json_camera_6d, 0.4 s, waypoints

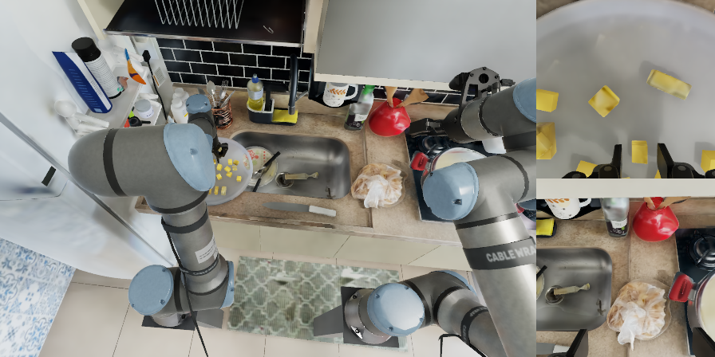R 402 -109 695, 2 1 100, 100 9 -2, 88. L -221 -75 1138, -1 51 86, 99 -10 7, 34. Camera 970, 1 -51 -86
{"right": {"position": [0.402, -0.109, 0.695], "rotation": [0.086, -0.996, 0.007, 0.996, 0.086, -0.022], "gripper": 0.088}, "left": {"position": [-0.221, -0.075, 1.138], "rotation": [-0.117, -0.856, 0.503, 0.993, -0.096, 0.067], "gripper": 0.034}}

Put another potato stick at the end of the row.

{"right": {"position": [0.402, -0.109, 0.695], "rotation": [0.086, -0.996, 0.006, 0.996, 0.086, -0.022], "gripper": 0.088}, "left": {"position": [-0.206, -0.136, 1.139], "rotation": [0.241, -0.882, 0.406, 0.970, 0.210, -0.121], "gripper": 0.045}}
